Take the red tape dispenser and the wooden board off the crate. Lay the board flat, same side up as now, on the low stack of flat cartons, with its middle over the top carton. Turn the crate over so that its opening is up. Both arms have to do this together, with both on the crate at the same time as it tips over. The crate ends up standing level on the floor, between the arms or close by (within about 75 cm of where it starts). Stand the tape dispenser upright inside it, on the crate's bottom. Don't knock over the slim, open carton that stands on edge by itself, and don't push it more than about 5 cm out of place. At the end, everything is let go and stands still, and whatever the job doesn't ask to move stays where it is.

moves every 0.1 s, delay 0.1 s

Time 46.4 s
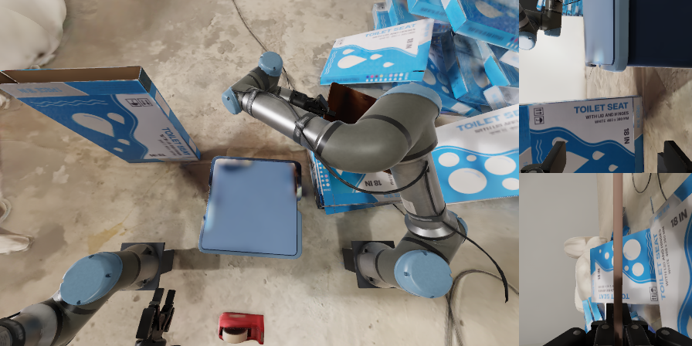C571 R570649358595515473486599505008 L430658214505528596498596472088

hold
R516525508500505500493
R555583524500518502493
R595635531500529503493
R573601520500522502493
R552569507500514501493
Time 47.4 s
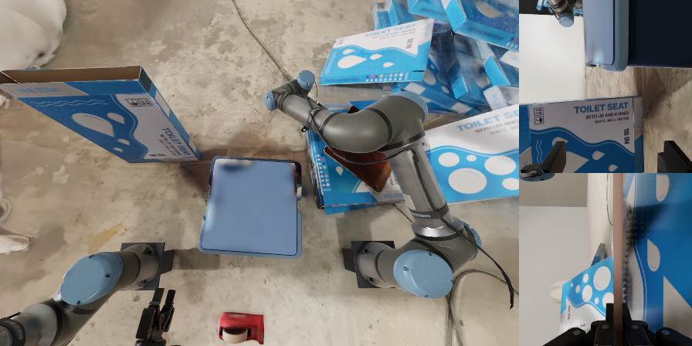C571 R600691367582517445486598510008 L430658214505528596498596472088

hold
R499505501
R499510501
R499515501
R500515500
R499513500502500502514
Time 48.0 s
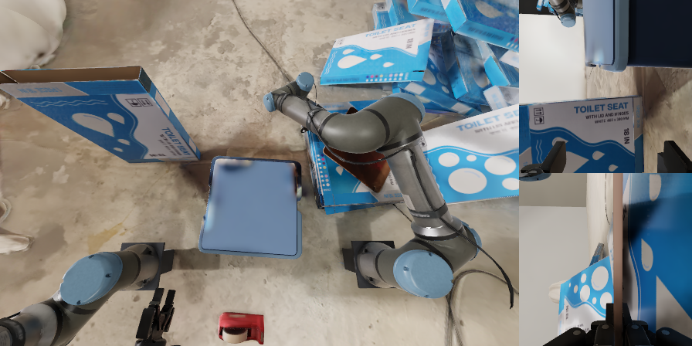C571 R600694367582517445485598510008 L430658214505528596498596472088

R499512500503500504505
R499510500504500506509
R499508501504500506500
R499507502504500506508
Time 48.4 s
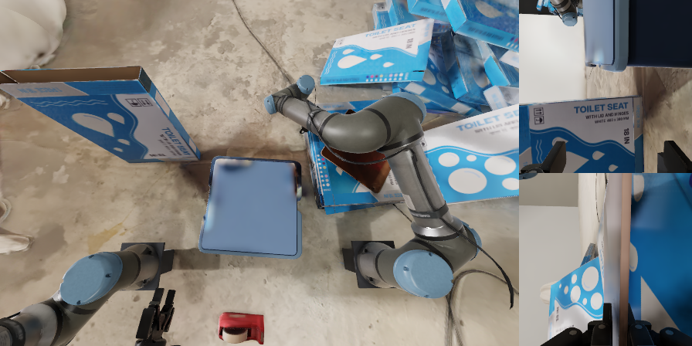C571 R599699367580525446480597514016 L430658214505528596498596472088

R499508502504501506505
R499508502504500506509
R499508501505500506505
R499507501505500506508
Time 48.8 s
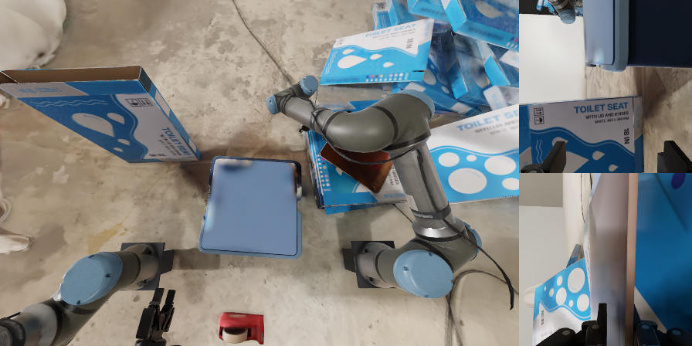C571 R599702368578533447473594519026 L430658214505528596498596472088

R498507501505500506500
R495504504502500504500
R492502506
R490500508
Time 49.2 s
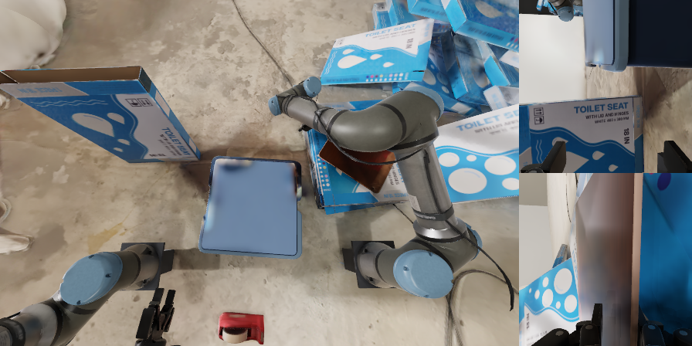C571 R598703368576539448468592522030 L430658214505528596498596472088

R490502506
R489501507
R489501507
R489501507
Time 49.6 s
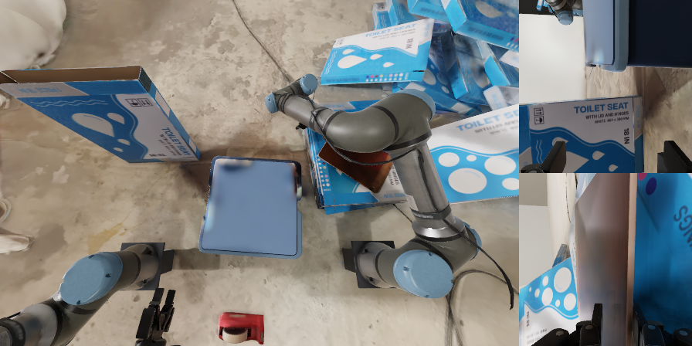C571 R594703371576539448468592522030 L430658214505528596498596472087

R490501507
R489501507
R489502507
R489502507
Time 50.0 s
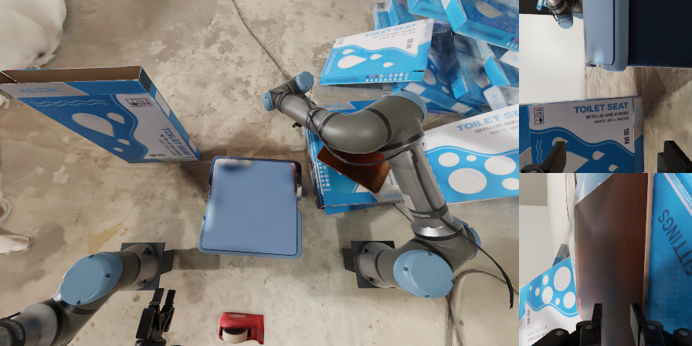C571 R590703374576539448468592522030 L430658214505528596498596472087

R490502507
R491490506500500500507
R491479505500500500507
R492469505500500500513
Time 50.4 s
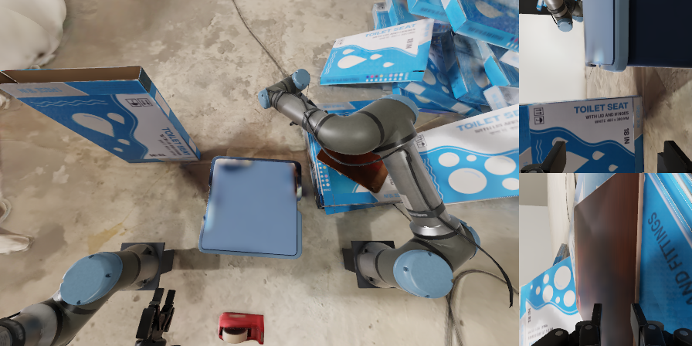C571 R586700376576539448468592522037 L430658214505528596498596472087

R492467506501500500507
R492467506501500500513
R491468506501500500507
R491469496500500500506
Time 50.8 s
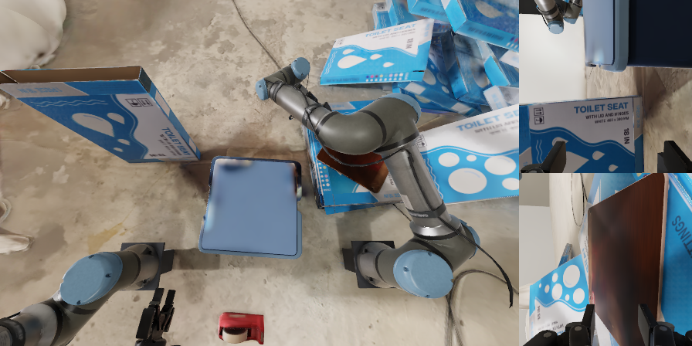C571 R583688378576539448468592522050 L430658214505528596498596472087

R491471486
R491471478
R490472479
R494482487
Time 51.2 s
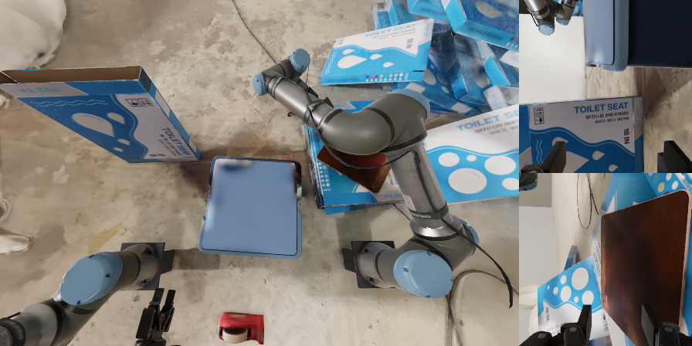C571 R581679373576538448468592522050 L430658214505528596498596472087

R497493495
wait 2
R497499499
R488494495500497500500
R474486487500493499500
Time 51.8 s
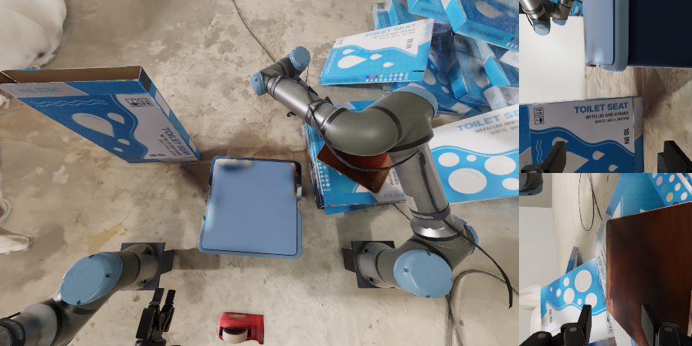C571 R578676370577539449468592522050 L430658214505528596498596472087

R459478479500488499500
R448471471500484498500
R440466462499480498500
R434461452499477497500
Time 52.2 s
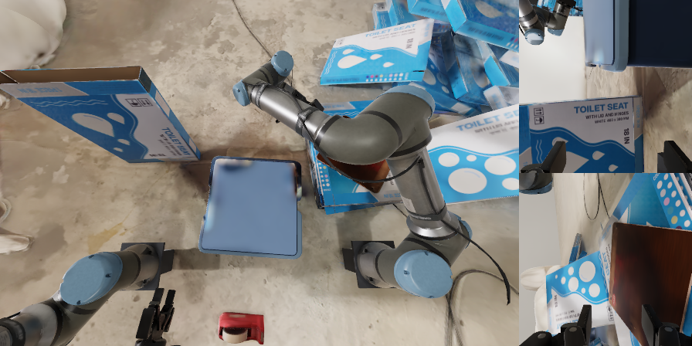C571 R564668362584537461467593516050 L430658214505528596498596472087

R432458442500475497500
R432455433500472496500
R436453424500470496500
R441453417500468496500
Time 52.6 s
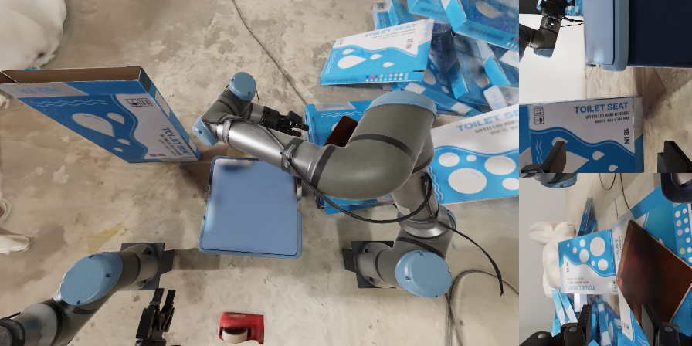C571 R537650336595532495468595503050 L430658214505528596498596472087

R450453412501467496500
R459455410501466496500
R469457410502466496500
R479460412502465497500
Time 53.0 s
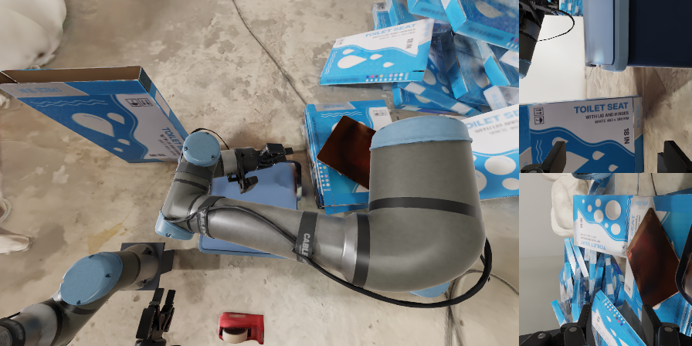C571 R521634303590527535474596492050 L430658214505528596498596472087

R488463415502465497500
R497467421502465497500
R503471428503466496500
R508475437503467497500
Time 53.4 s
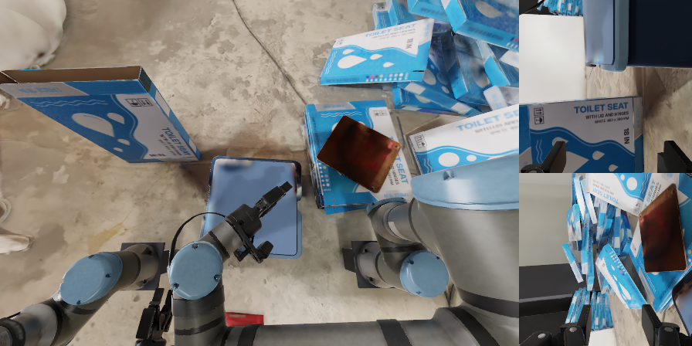C571 R518622277570523568483597486050 L430658214505528596498596472087

R510480445503468497500
R512484454502470498500
R512488461502473498500
R511491468502476499500
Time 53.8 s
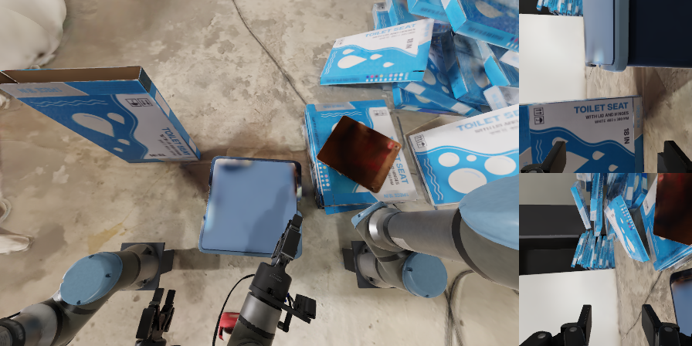C571 R522615257539518590492598484050 L430658214505528596498596472087

R510494474502478499500
R508495480502481499500
R507497485502485499500
R504498490501489500500
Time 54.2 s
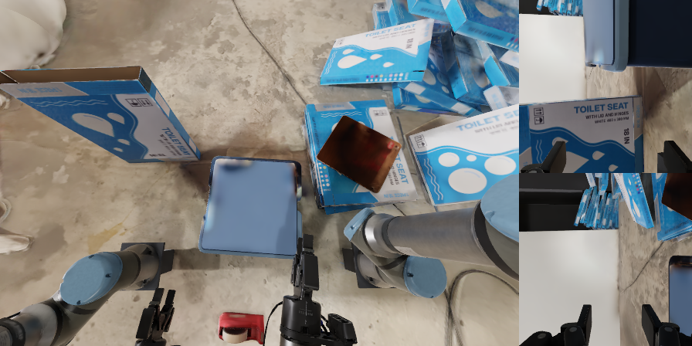C571 R526613247512514598498599486050 L430658214505528596498596472087

R503499494501493500500
R501500497500497500500
hold
hold
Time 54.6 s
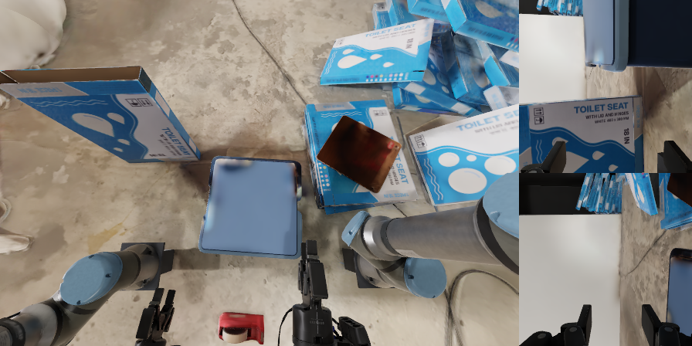C571 R527612246506514599499599486050 L430658214505528596498596472087

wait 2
R497507496
R490525484
R482550469
R478575458
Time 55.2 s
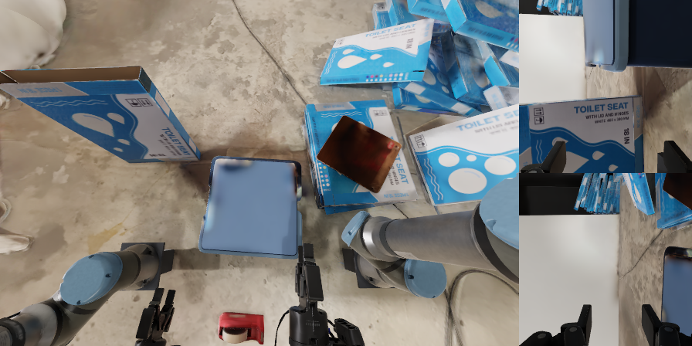C571 R525618242506514599499599486050 L430658214505528596498596472087

R480591456
R485598460
R491594468
R496579478
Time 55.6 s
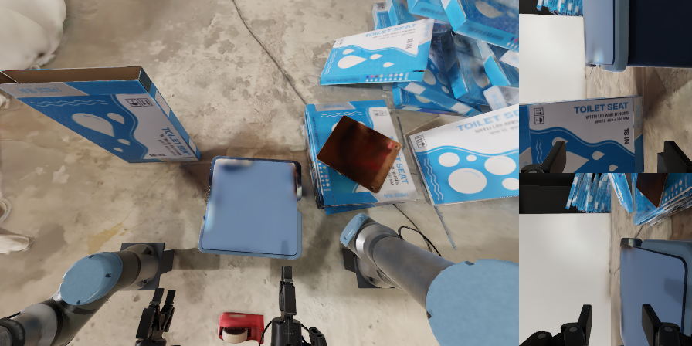C571 R518655226506514599499599486050 L430658214505528596498596472087

R500551488
R501523495
R501506499
hold
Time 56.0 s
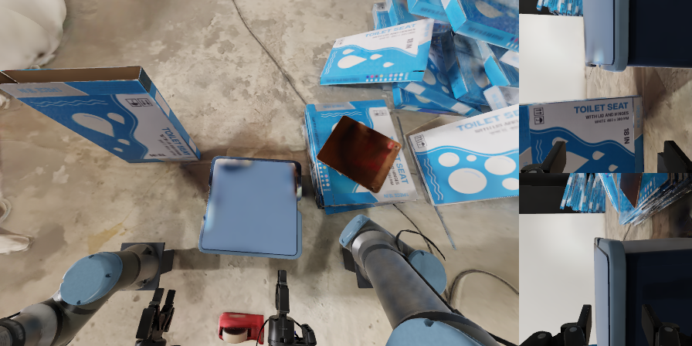C571 R518667223506514599499599486050 L430658214505528596498596472087

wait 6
L510502502501500499500
L535507507504500499500
L565514516508500499500
L582521526510500499500
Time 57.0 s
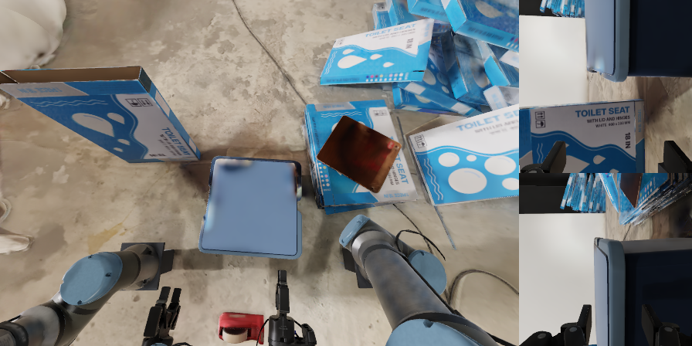C571 R518668223506514599499599486050 L438660216505525597499597475087

L578524532510500500500
L555519526507500500500
L526510514503500500500
L506503504
